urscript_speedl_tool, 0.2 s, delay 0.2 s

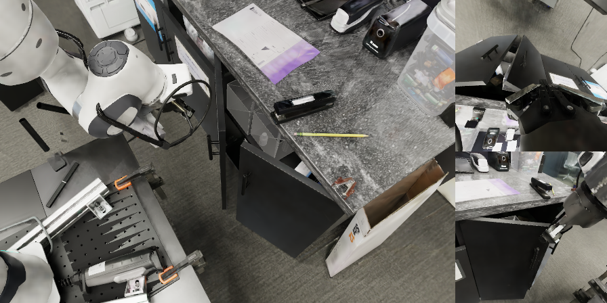R -117 716 488, 23 92 32, -79 -2 62, 0. Camera 706, 0 89 45, 100 0 0

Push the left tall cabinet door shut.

speedl(in_tool([-0.006, -0.008, 0.097, 0.01, -0.07, 0.02]), a=5)
rq_move(255)
